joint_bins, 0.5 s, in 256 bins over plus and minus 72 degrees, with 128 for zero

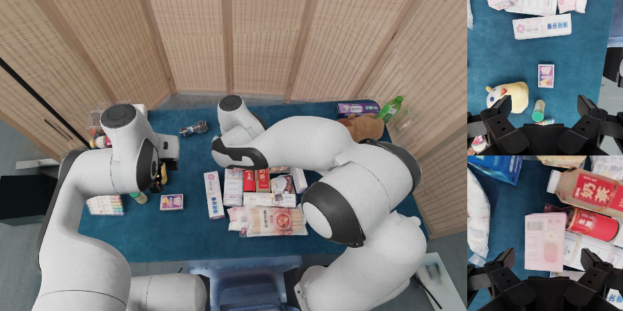R joints 17 15 11 -124 -8 138 68, 493 14 133, 0 -5 -100, -98 -20 1, 85. L joints 1 -41 0 -152 0 114 45, 341 256 322, 4 1 -100, -100 -2 -4, 85. Camera 8 39 1064, 46 -1 -89, -6 -100 -2

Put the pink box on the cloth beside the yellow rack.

128 145 128 143 130 116 127 255 128 128 128 128 128 128 128 255
